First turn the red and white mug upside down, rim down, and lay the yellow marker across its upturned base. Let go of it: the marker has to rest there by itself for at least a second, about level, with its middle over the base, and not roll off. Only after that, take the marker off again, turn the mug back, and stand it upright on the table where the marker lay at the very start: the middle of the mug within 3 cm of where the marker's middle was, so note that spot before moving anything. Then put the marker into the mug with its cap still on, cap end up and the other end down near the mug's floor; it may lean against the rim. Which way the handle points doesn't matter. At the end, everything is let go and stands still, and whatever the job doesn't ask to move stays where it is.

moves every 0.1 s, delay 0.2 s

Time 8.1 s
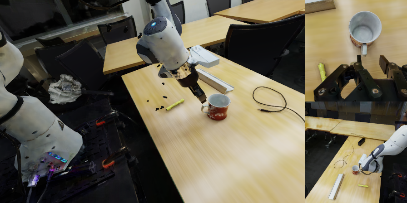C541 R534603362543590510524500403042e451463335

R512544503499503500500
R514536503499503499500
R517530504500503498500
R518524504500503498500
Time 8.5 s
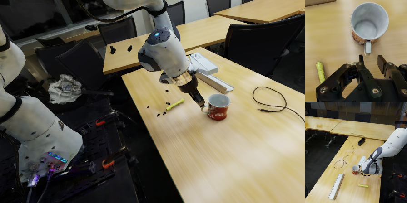C541 R534612363540591511525501403034e457469333

R518520504500503498500e515524504
R517518503500503498500e513521506
R515516502499502498500
R513516502
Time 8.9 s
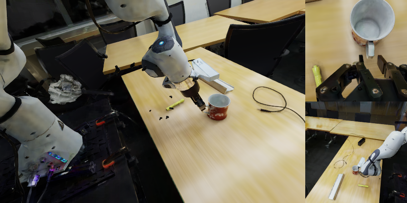C541 R536618364540591511524501403034e462474333

R512516502
R513516502
R513515502
R512513501
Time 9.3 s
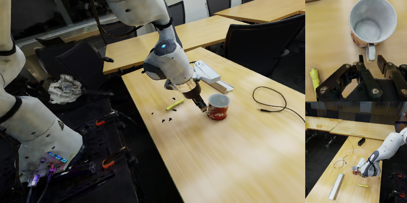C541 R537620364540591511524501403034e463477334

R511511501
R509509501
R509508501
R508507500
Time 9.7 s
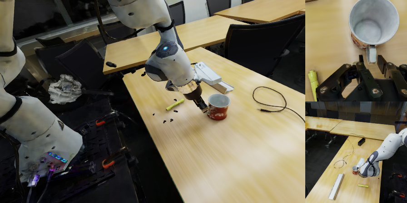C541 R538622365540591511523501403034e464478334

R508507500
R507507500
R505506499
R503503499
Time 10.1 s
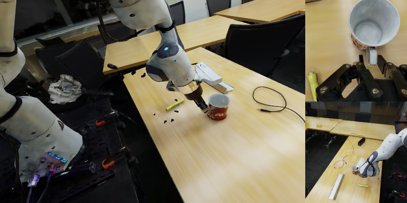C541 R539623365541591511523501403034e465479334

R502501499
hold
R500497500
R499497500
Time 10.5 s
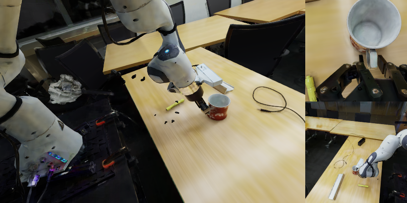C541 R540624365542590509522500402034e466482335

R498498500
R498498500
R498498500
R498498500
R498498500
R498498499
R498498499500500500466
R498498499500500500466
R498498499500500500470
